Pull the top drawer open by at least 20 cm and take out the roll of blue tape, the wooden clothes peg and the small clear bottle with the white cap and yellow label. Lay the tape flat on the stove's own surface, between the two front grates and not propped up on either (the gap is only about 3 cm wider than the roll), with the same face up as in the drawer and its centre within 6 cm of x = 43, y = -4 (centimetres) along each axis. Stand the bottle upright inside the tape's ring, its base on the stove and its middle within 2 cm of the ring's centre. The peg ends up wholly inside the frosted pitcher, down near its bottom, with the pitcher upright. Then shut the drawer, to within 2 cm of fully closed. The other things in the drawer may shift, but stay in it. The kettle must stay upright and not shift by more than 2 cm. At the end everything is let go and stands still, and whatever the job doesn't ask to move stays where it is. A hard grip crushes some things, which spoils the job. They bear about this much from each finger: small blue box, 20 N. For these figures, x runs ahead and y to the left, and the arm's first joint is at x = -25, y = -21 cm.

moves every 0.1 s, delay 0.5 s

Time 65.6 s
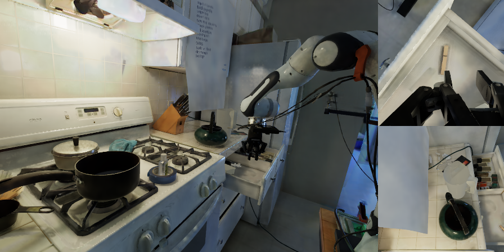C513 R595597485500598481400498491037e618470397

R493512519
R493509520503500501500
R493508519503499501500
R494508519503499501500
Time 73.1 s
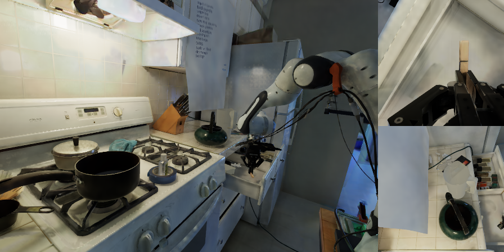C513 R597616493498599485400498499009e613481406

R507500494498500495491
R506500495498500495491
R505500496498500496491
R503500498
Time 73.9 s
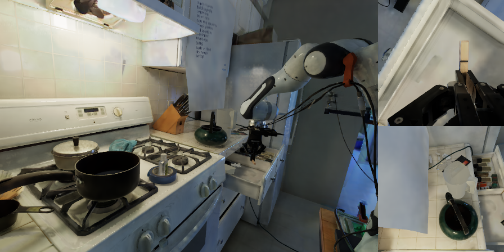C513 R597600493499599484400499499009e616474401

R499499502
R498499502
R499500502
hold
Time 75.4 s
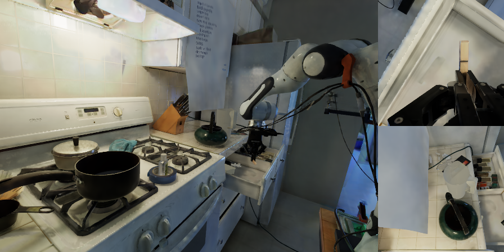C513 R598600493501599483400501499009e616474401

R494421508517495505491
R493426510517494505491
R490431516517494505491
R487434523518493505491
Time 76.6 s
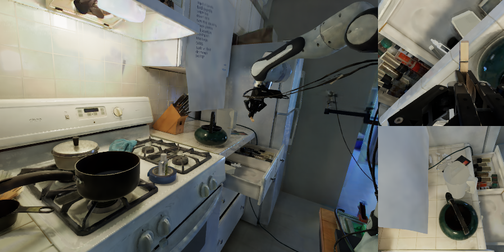C513 R591537517491595530402496482009e631459384

R480492544510494502491
R478490549511494502491
R476491552512494502491
R475493554512494502491
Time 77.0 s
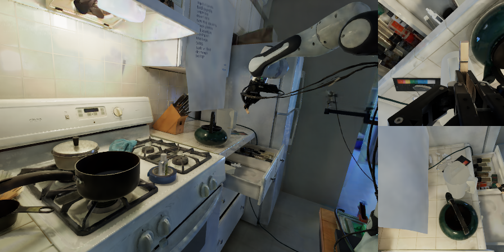C513 R587529526488591540403497477009e629460386

R475494555512494502491
R477494553512494502491
R479494548511495502491
R482494542509495502491
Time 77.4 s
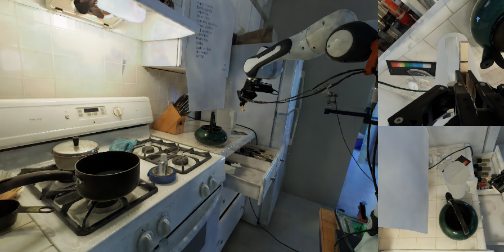C513 R582527537486587546403498474009e624464392

R486495531507496502491
R488494527507496502491
R489494524506496502491
R489494522506496503491
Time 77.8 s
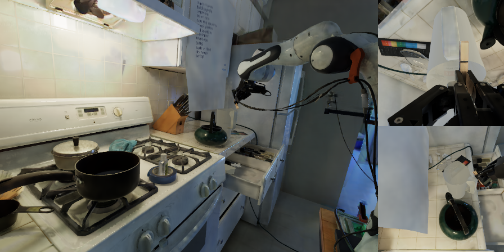C513 R576525551482582554405500470009e619472400

R490495520506497503491
R491496518505497502491
R492496517505497502491
R491496517505497502491
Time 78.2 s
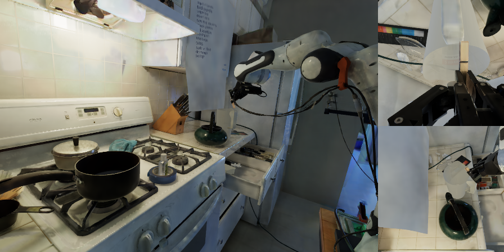C513 R573525557481580557405501468009e617477405

R492496517505497502491
R493496514505497502491
R494496511504497502491
R495496508504497502491
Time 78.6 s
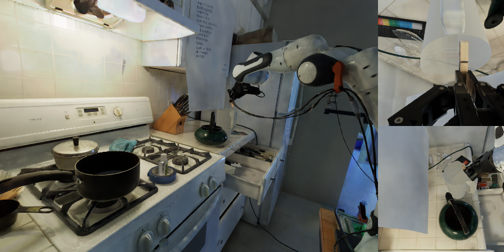C513 R572524561480578559405501468009e617480408

R496496507503497502491
R496497506503497502491
R496497506503498502491
R497498505502498502491
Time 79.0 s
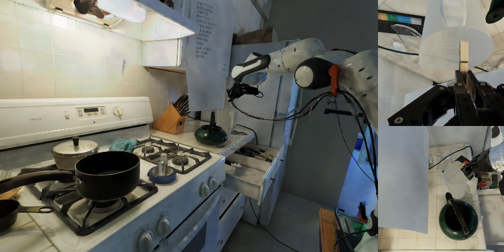C513 R570524563480577560406501467009e616482410

R498499503
R499500502
hold
hold
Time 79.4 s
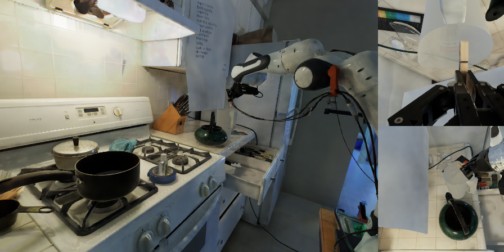C513 R570523564479576561406501466009e616483410

hold
hold
hold
hold
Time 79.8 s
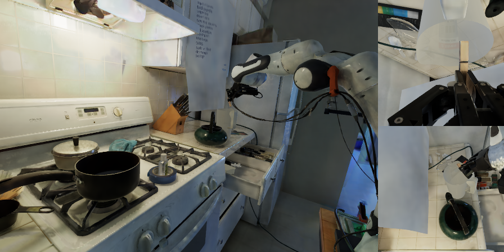C513 R569523565477575562406500465009e617484412

R498511509501500500491
R495521520
R495525523
R494531528502501500491
R494532529
R493529527
R493518521
R494515515503501501491
R495512510
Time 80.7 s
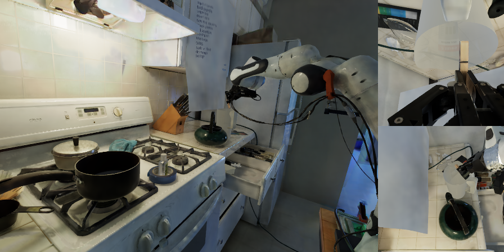C513 R568528568476575562407500464009e616488415

R495512507
R496511505
R497509504
R498508504
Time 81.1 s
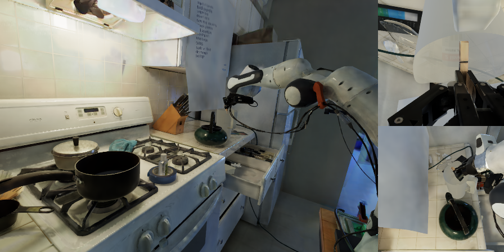C513 R567537575477574563407501464009e616498421

R498508503
R498508503
R497508503
R497505503
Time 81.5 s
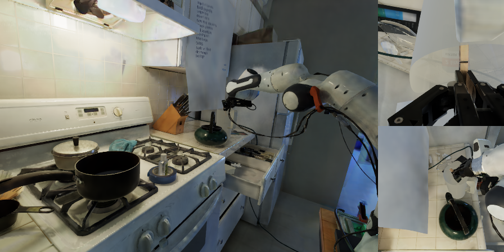C513 R566542577477573564407501464009e615502422

R498502502
R498499502
R498498501
R498498501
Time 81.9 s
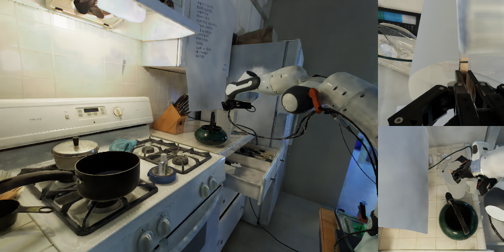C513 R566545577477573564407501464009e615504423

R498499500
hold
hold
hold
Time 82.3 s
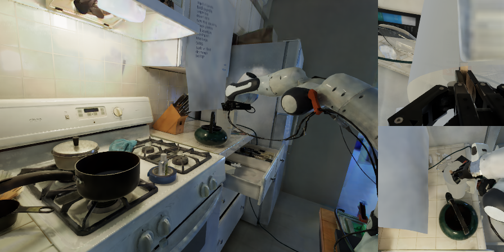C513 R566546578477573564407501464009e615505423

hold
hold
R500500500501500500516
R500500500501500500516
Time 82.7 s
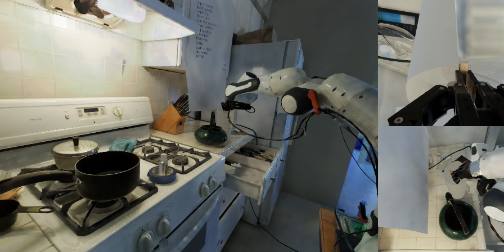C513 R566546578476573564407501465009e615505424

R500500500500500500516
R501501499500500499506
hold
hold
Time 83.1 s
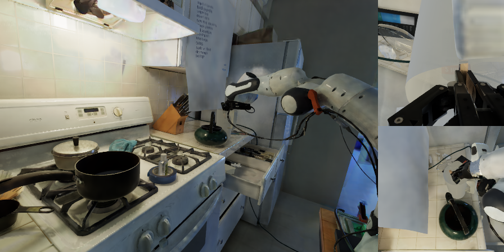C513 R566546578476573564406500465009e615505424

hold
hold
hold
hold
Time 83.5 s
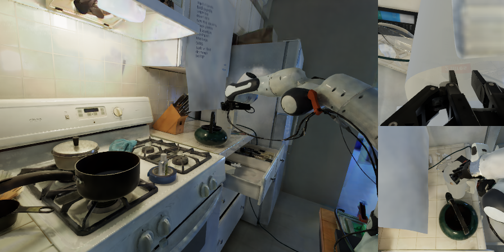C513 R566545578476572565406500465025e615505423

hold
R505479488
R508458478
R513455464499498499500
R517459451497496499500
R520471443496494499500
R517487451495495499500
R517496448495494499500
R516501446496494499500
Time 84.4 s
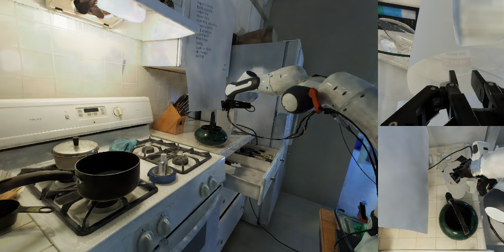C513 R566540578477571566406501466025e615501422

R516501443497493499500
R520505441496492500500
R524507441496491500500
R527509443497491500500
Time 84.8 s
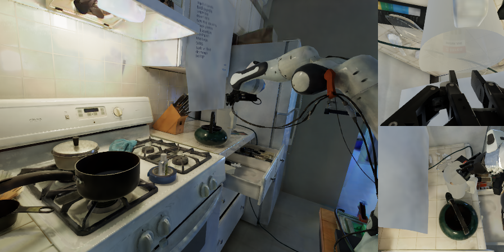C513 R571530567476572565407502463025e617484411

R530514449497491501500
R532519454498491501500
R533522460498491501500
R534524465499492500500
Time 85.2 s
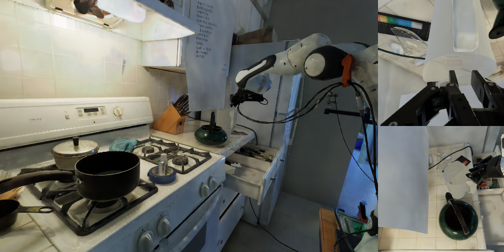C513 R576531557474574562409503459025e621474404

R533524468499492500500
R532523470499492500500
R532522472499492500500
R532521473500493501500
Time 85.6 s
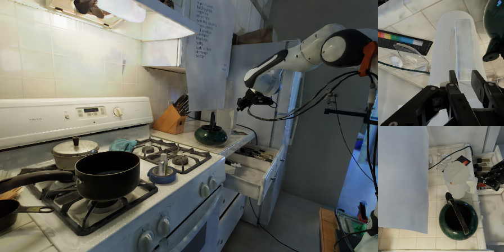C513 R585537545471576558412502453025e627467397

R531521473500493501500
R531521473500493501500
R531521474500492500500
R530520474500492501500
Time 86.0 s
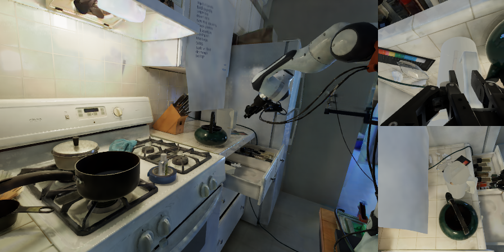C513 R596546538468578554415502447025e632463394

R529520474499492501500
R529520474499492501500
R528519475499492502500
R528519475500492502500
